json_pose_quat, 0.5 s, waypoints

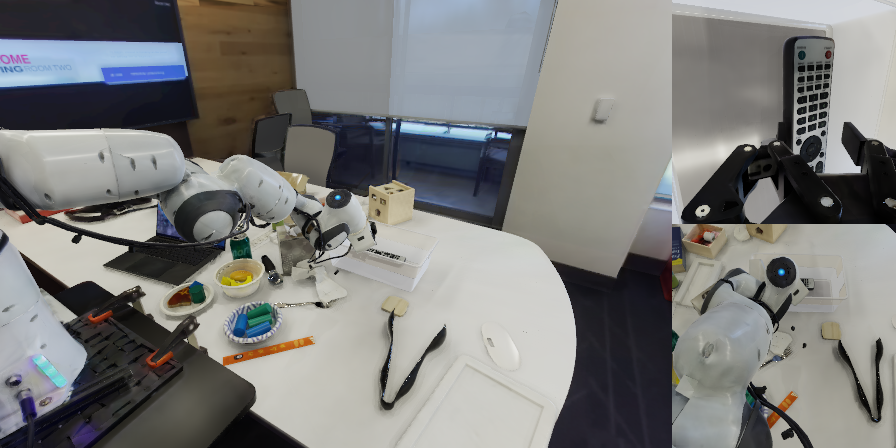R 847 -194 38, 61 0 -80, 80 0 61, 54. Camera -49 -614 642, 76 47 -45, 52 -85 -2
{"arm": {"position": [0.847, -0.194, 0.038], "rotation": [0.225, 0.671, 0.669, 0.227], "gripper": 0.054}}

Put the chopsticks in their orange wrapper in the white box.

{"arm": {"position": [0.851, -0.193, 0.040], "rotation": [0.227, 0.667, 0.671, 0.233], "gripper": 0.059}}
